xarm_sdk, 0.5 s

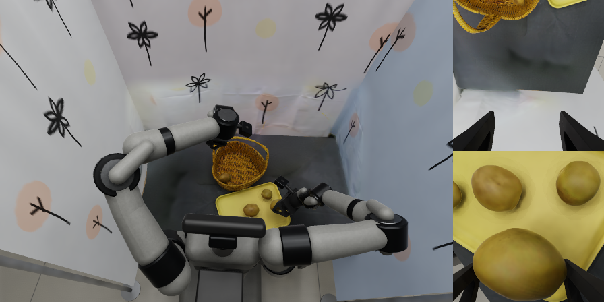R 232 -221 116, 3 48 -88, 72 -62 -32, 65. L 337 56 421, 3 15 -99, -100 -6 -4, 50. Camera -157 -1 1197, 51 1 -86, 7 -100 2
right.set_servo_cartesian([232.1, -220.9, 115.9, -160.1, -21.3, 41.9])
right.set_gripper_position(615)
left.set_servo_cartesian([337.3, 55.9, 421.4, -177.5, 8.8, -86.2])
left.set_gripper_position(471)

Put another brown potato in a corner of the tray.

right.set_servo_cartesian([222.6, -226.8, 46.4, -160.0, -20.9, 42.1])
right.set_gripper_position(561)
left.set_servo_cartesian([337.4, 55.6, 421.3, -177.5, 8.7, -86.2])
